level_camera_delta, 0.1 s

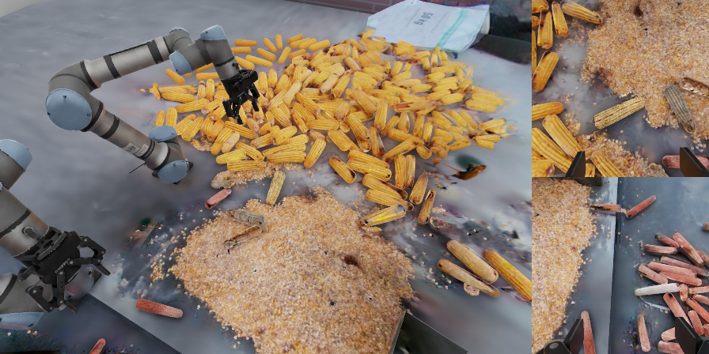R -374 691 300, 43 88 -22, -43 -1 -90, 88. L -61 739 978, 36 91 -21, -64 7 -77, 88. Camera 1114, 0 73 68, 100 0 0

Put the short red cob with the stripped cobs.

L493572493508539507500
